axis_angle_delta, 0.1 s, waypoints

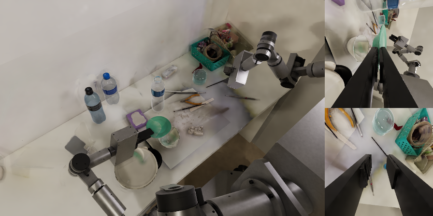R 396 -253 131, 44 -18 -88, 48 -78 40, 28. L 383 224 148, 1 -95 -30, 3 -30 95, 3. Camera -4 467 952, 45 -36 -81, -63 -78 0

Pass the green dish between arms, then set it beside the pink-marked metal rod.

right position: 0.3 10.0 0.0; rotation: -0.30 -0.52 0.80 31.1; gripper: 2.6
left position: 2.3 -8.3 -0.5; rotation: -0.18 -0.07 -0.98 10.7; gripper: 0.0
